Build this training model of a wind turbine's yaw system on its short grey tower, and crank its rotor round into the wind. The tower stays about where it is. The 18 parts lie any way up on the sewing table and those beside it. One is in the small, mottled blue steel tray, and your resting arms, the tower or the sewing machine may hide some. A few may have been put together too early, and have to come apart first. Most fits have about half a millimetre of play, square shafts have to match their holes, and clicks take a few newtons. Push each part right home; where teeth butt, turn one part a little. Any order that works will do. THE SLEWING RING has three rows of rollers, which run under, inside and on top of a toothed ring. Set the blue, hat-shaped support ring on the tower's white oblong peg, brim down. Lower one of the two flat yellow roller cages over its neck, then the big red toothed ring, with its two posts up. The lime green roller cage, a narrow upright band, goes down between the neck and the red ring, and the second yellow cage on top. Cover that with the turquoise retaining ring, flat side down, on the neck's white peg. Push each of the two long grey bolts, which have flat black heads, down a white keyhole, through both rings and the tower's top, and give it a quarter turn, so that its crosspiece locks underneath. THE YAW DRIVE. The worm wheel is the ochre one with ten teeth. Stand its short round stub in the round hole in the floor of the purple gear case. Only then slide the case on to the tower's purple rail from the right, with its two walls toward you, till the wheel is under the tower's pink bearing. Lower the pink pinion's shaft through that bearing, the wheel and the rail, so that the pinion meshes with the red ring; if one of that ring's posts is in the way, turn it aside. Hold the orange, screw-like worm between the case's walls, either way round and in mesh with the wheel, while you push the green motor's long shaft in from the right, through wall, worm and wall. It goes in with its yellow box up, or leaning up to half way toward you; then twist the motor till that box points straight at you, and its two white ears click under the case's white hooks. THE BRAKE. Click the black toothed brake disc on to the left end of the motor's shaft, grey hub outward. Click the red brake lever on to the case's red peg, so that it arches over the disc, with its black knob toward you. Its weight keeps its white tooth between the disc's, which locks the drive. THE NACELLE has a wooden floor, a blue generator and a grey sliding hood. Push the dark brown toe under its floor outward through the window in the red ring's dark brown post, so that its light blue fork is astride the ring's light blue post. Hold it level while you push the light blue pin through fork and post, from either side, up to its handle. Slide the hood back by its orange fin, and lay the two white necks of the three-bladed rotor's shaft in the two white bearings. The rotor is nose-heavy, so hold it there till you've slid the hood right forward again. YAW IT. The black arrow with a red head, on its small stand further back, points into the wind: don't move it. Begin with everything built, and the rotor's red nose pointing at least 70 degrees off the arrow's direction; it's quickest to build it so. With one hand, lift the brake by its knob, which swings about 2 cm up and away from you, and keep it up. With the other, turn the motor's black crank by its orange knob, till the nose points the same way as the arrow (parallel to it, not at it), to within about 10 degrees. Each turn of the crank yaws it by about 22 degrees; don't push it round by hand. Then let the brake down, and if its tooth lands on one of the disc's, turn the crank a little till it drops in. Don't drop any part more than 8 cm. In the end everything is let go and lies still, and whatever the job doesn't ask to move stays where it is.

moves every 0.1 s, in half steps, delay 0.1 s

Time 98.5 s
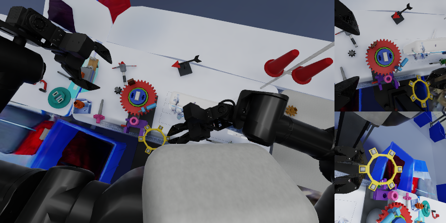C578 R497660259431568476491526596018e614608238 L445636312537592490462505408092e376596249

hold
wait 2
R495496512e492498510
R482482542502494499490e475490538
R467462577506486500490e453478571
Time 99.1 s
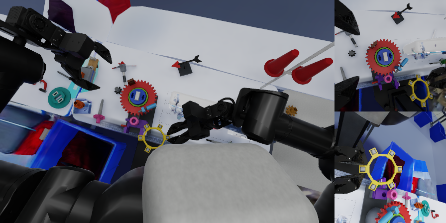C578 R496659261431568475490526596018e612607241 L445636312537592490462505408092e376596249

R453442604510482499490e432462593
R444428608509480495490e415444599
R440420601511478493490e405432596
R444422583511480493490e409430578
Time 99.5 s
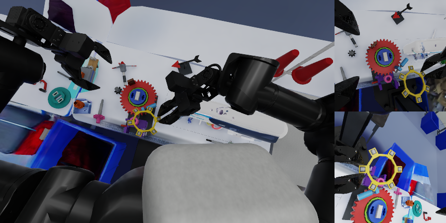C578 R487647279436570469477522595018e599600258 L445636312537592490462505408092e376596249

R454434560508484492490e424438555
R470458535505490495490e449458532
R487482514e478482512
R499500504
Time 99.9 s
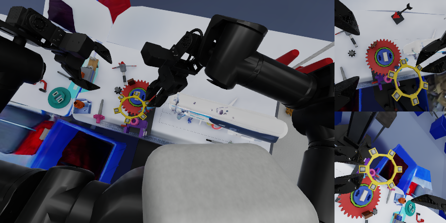C578 R479636289443574466468518593018e585589268 L445636312537592490462505408092e376596249

hold
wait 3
R496524524507504496490e489502505
R490574577525508485490e468506511
R487612613538510480490e450508515
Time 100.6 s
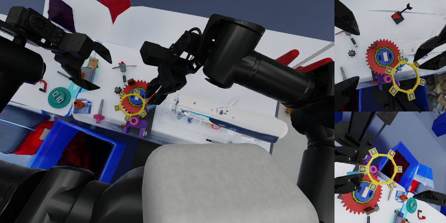C578 R479640294444578471471514595019e584589269 L445636312537592490462505408092e376596249

R493594591532506481490e457508511
R502546539514502490490e481504505
R498508507
hold
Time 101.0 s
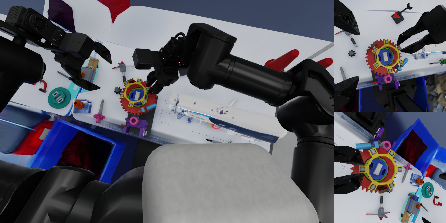C578 R477654308451586487475500597019e577591271 L445636312537592490462505408092e376596249

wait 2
R501510502
R501520502
R502526499
R499524498
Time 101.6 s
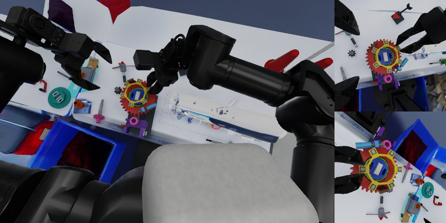C578 R477656308451586487475500597019e577592271 L445636312537592490462505408092e376596249

R500522500
R500520500
R500512500
R500510500
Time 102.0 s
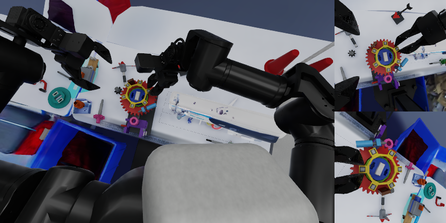C578 R477660308451586487475500597019e577594270 L445636312537592490462505408092e376596249

R500512500
R499514498
R499514498
R500512500
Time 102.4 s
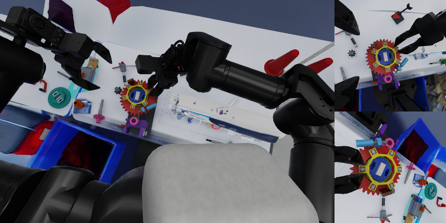C578 R477662308451586487475500597019e577595270 L445636312537592490462505408092e376596249

R500512500
R500508500
R500506500
R498506501
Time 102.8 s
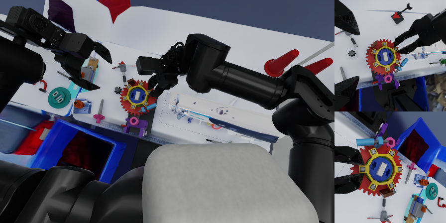C578 R477664308451586487475500597019e577596270 L445636312537592490462505408092e376596249

R498508501
R499510498
R499508498
R500508500
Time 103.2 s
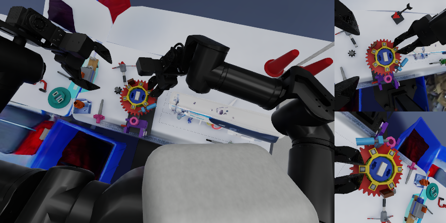C578 R477665308451586487475500597019e577596270 L445636312537592490462505408092e376596249

R500506500
R500508500
R500508500
R500508500
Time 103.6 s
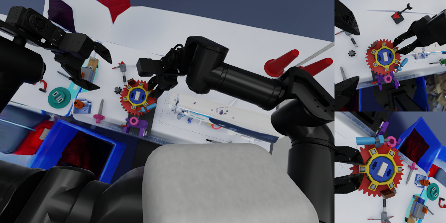C578 R477666308451586487475500597019e577597269 L445636312537592490462505408092e376596249

R500508500
R498506501
R498502499
R498500499
